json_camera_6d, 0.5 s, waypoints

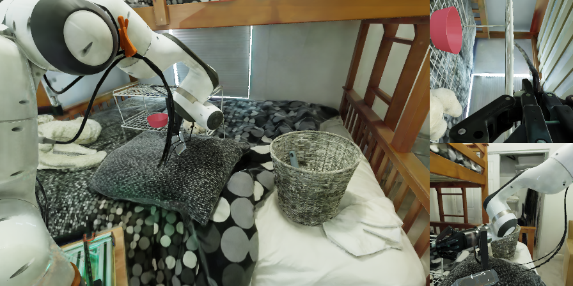R -171 -201 951, -51 -37 77, -6 -89 -46, 6. Camera 623, -5 -87 -49
{"arm": {"position": [-0.171, -0.201, 0.951], "rotation": [-0.855, 0.283, -0.434, -0.058, -0.885, -0.462], "gripper": 0.006}}

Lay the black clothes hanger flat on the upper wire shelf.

{"arm": {"position": [-0.173, -0.200, 0.967], "rotation": [-0.850, 0.298, -0.435, -0.060, -0.874, -0.481], "gripper": 0.000}}
